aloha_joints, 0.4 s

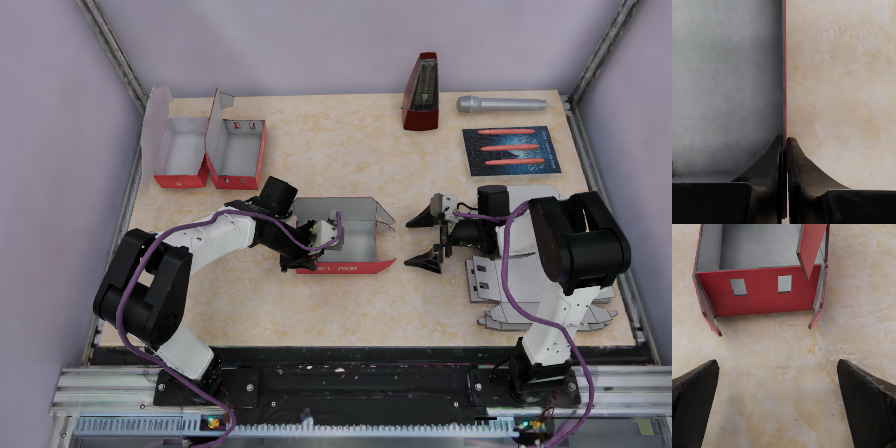R joints 7 108 36 28 -72 -43, 303 -111 41, 10 97 -21, 100 -10 0, 88. L joints -26 92 51 -29 36 58, 247 101 51, -3 -65 -76, -100 1 3, 2. Camera -165 19 969, 49 3 -87, 0 -100 -4
[-0.458, 1.601, 0.882, -0.504, 0.625, 1.006, 0.02, 0.127, 1.881, 0.629, 0.497, -1.258, -0.755, 0.99]

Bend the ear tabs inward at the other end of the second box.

[-0.458, 1.601, 0.882, -0.504, 0.625, 1.006, 0.00, 0.128, 1.885, 0.627, 0.510, -1.270, -0.747, 1.00]
